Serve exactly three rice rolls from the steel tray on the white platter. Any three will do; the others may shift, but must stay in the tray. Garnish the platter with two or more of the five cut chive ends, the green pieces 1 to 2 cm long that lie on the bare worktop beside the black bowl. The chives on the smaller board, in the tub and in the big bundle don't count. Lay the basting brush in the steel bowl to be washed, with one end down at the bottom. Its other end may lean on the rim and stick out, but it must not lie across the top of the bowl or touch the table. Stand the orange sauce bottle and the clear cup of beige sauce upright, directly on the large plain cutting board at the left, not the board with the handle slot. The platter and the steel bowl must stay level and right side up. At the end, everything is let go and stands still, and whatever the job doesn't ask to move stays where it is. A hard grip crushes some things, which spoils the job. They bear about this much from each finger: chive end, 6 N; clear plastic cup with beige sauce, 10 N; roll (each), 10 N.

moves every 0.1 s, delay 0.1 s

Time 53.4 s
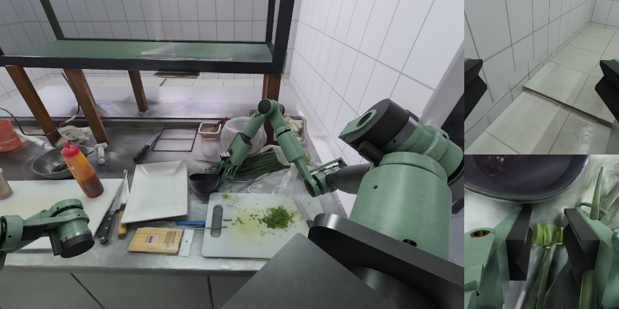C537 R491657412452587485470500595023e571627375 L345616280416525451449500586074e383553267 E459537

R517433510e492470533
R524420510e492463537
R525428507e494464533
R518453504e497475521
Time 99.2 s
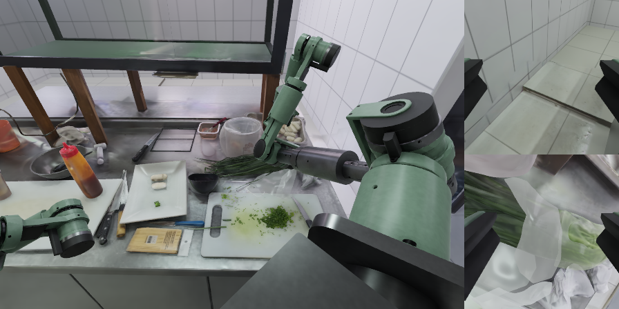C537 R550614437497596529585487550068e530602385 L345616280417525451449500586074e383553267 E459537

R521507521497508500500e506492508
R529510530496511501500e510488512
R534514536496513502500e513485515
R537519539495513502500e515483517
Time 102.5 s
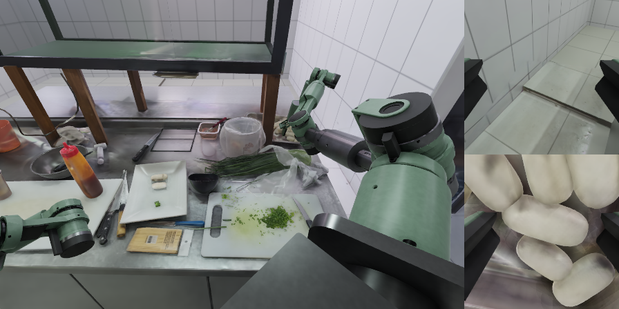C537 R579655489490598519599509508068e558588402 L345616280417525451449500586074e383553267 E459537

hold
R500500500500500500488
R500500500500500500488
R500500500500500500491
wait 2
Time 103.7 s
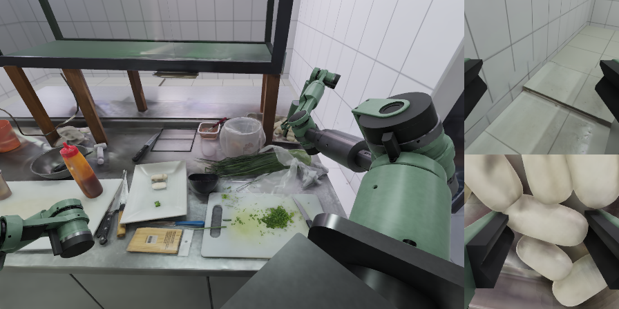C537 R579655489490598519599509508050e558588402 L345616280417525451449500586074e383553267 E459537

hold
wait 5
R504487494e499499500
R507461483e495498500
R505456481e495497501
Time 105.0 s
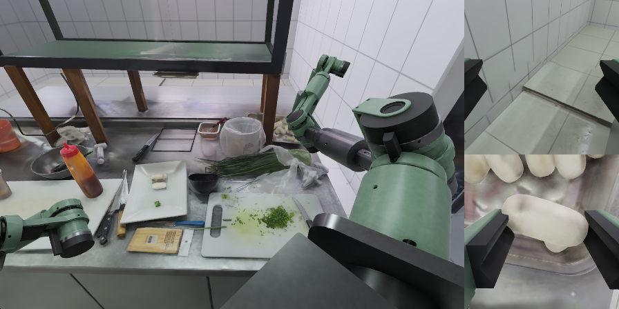C537 R582642483491598519599508507050e557587402 L345616280417525451449500586074e383553267 E459537

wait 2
R500498497e499500500
R500492489499502499500e493502498
R499484480498505498500e486503496
R496477472498507497500e480505494
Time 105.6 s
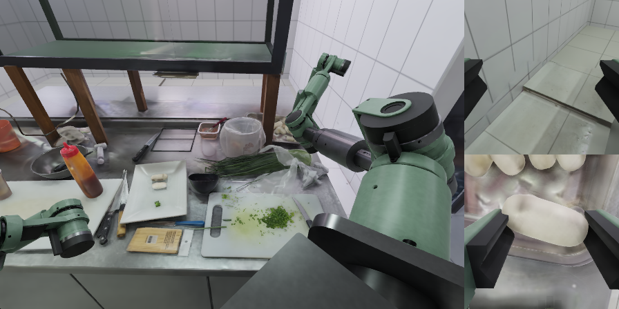C537 R582639480492598518600508505050e554588401 L345616280417525451449500586074e383553267 E459537

R490471464499509497500e474507492
R483467458500510498500e471507490
R476465455501510500500e470506489
R470466453502510502500e470505488
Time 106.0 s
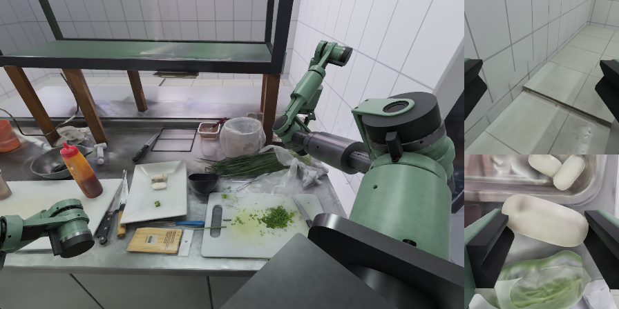C537 R577626463498598518600504491050e544590397 L345616280417525451449500586074e383553267 E459537

R466469454504509504500e472505487
R465473458504508505500e475504487
R467479464504507505500e479503489
R473485473504504504500e484503491
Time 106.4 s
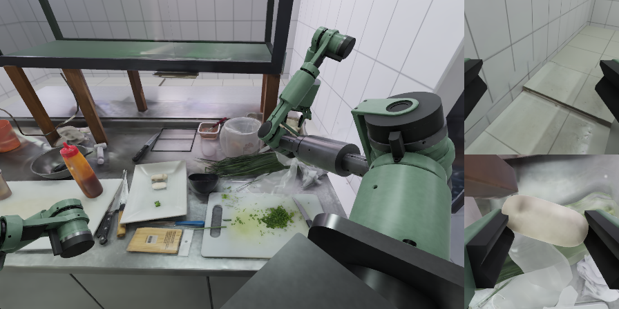C537 R564613444494597523597511478050e533592392 L345616280417525451449500586074e383553267 E459537

R484492484502502503500e490501495
R494497494e496500498
hold
hold
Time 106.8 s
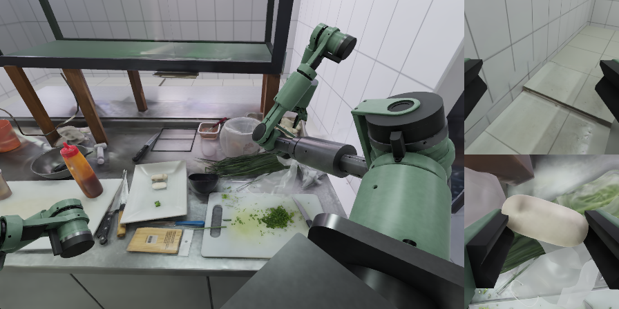C537 R558610438492596526596515475050e529592390 L345616280417525451449500586074e383553267 E459537

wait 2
R495500503500498499500e498501499
R479500510500494498500e493502495
R455500517501489497500e486504490
R432502519502484496500e479506485
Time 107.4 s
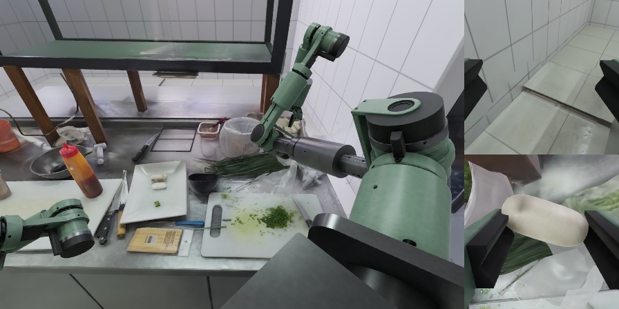C537 R551610441492596526597513481050e527593388 L345616280417525451449500586074e383553267 E459537

R409507515501480496500e475507480
R389513504500477497500e473507477
R375520487498475498500e471507474
R370528466495476499500e471506472
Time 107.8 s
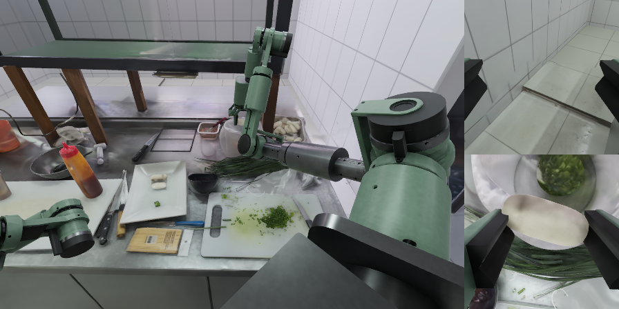C537 R509614445489597523599508511050e516596380 L345616280417525451449500586074e383553267 E459537

R374535445492478499500e473506471
R386540428490480499500e475505471
R405542419489483499500e478505472
R426540418489487498500e481504475
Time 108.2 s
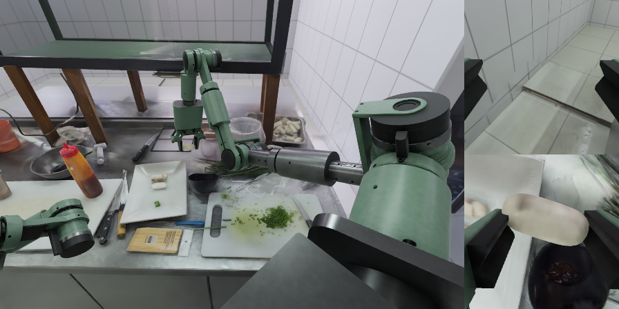C537 R457630419486599507592511539049e505598368 L345616279417525451449500586074e383553267 E459537

R447534426490491497500e485502479
R466525443492494497500e489501485
R482514467495496498500e494500491
R493505488e498500497
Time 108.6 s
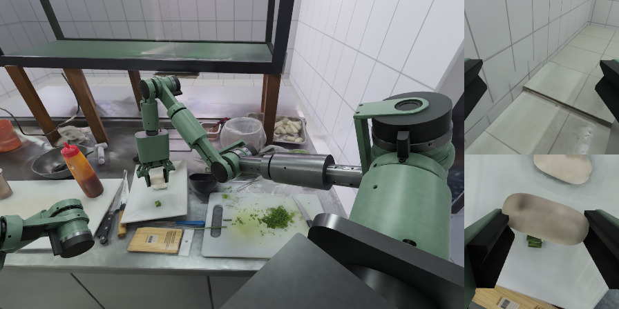C537 R437643390490599491587513548049e499599360 L345616280417525451449500586074e383553267 E459537

R498501498
hold
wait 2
R501513501e503507497
R502536501e508520491
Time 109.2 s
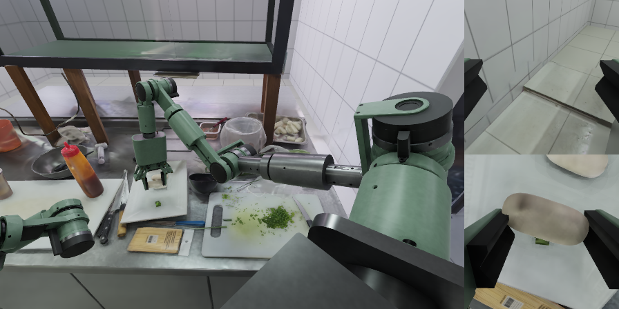C537 R435645389490599491586513549049e499600359 L345616280417525451449500586074e383553267 E459537

R503541500e509522490
R502521498e505512494
R501505499
hold
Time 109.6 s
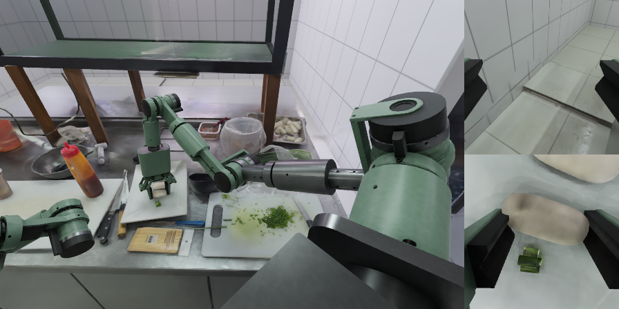C537 R437657389491599491587513548049e502605356 L345616280417525451449500586074e383553267 E459537

hold
hold
R500500500500500500508
R500500500500500500508
R500500500500500500507
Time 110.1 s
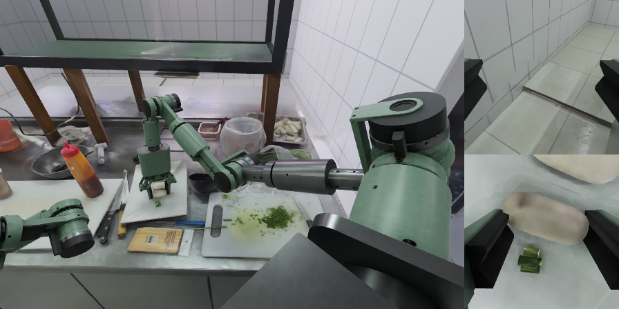C537 R437656389490599491587513548052e502605356 L345616280417525451449500586074e383553267 E459537

hold
hold
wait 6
R498474501500500503500e498494504
R498427502500500509500e495481513
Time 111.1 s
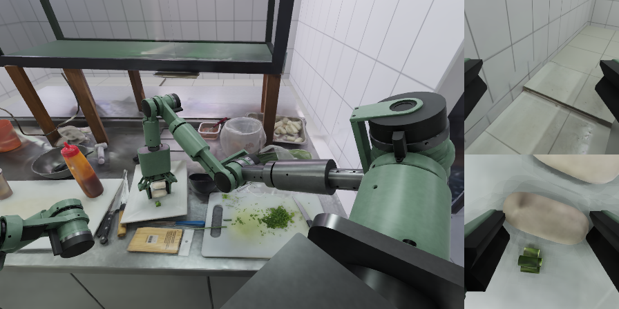C537 R436654389490599491586514549056e501604357 L345616280417525451449500586074e383553267 E459537

R500420501500500510500e494478514
R501461500500500505500e497489507
R500493500
hold
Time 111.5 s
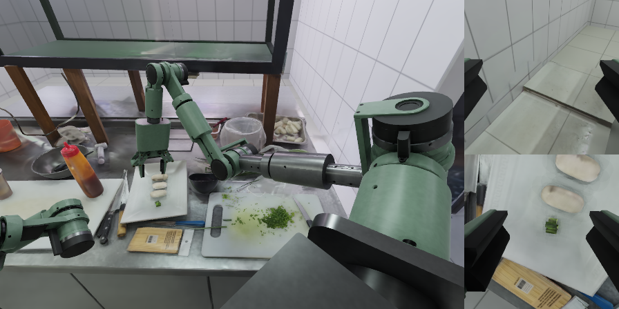C537 R436631390479597491584523549056e500598361 L345616280417525451449500586074e383553267 E459537

hold
hold
hold
hold
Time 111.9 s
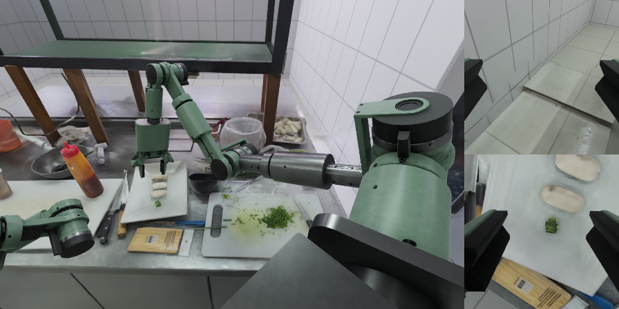C537 R436631390479597490584523549056e500598361 L345616280417525451449500586074e383553267 E459537

hold
hold
hold
hold
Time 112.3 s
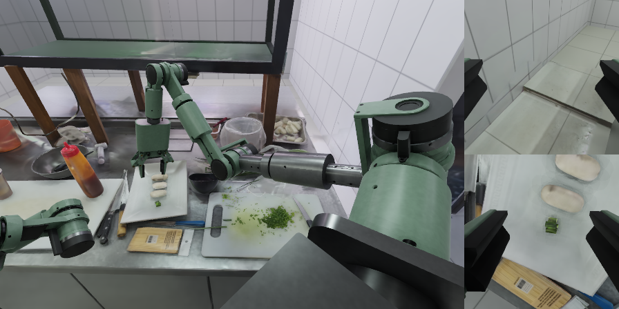C537 R436631390479597490584523549056e500598361 L345616280417525451449500586074e383553267 E459537

hold
hold
hold
hold
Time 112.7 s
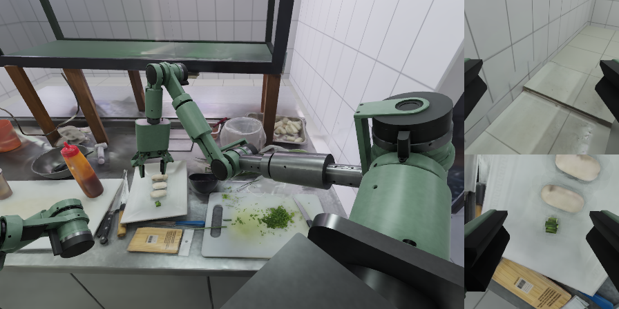C537 R436631389479597490584523549056e500598361 L345616280417525451449500586074e383553267 E459537

done
